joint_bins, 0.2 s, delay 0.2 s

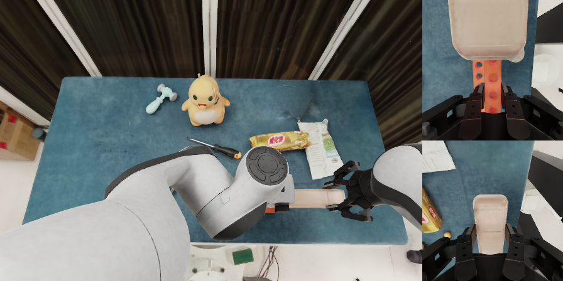R joints -1 -24 -20 -158 16 126 13, 331 -301 195, -2 38 -92, -100 -5 0, 41. L joints -23 5 -24 -143 2 148 -5, 318 -95 113, -1 -1 -100, -100 -3 2, 22. Camera 194 -9 831, 39 2 -92, 6 -100 0

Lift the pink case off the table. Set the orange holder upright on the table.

128 128 128 128 128 128 128 3 128 128 128 128 128 128 128 1
